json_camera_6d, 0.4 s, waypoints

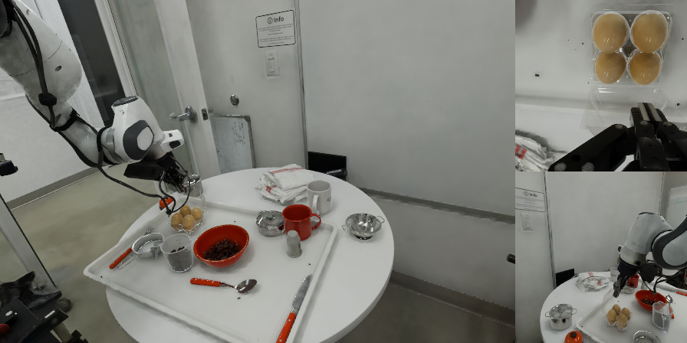R -261 59 961, 25 72 65, -91 -7 42, 0. Camera 585, -13 -89 -43
{"arm": {"position": [-0.261, 0.059, 0.961], "rotation": [-0.343, 0.694, -0.633, -0.906, -0.068, 0.417], "gripper": 0.000}}

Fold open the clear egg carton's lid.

{"arm": {"position": [-0.234, 0.041, 1.016], "rotation": [-0.370, 0.582, -0.724, -0.909, -0.064, 0.413], "gripper": 0.000}}
